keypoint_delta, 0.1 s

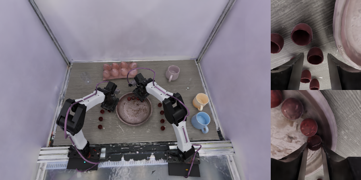R 56 974 490, -19 96 19, 67 -1 74, 28. L -181 972 405, 7 98 16, 93 0 -38, 49. Camera 1002, 0 86 50, 100 0 0

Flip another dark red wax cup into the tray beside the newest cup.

R500500500503500504497500497 L500500500496500502504500498
